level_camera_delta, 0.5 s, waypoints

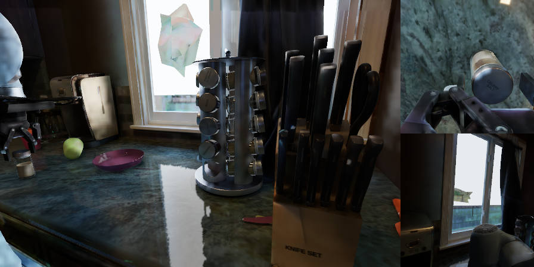R -601 199 609, 0 100 -1, -27 -1 -96, 69. Camera 278, -1 24 97, 100 4 0

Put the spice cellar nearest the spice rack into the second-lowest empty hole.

R501506502501500500499
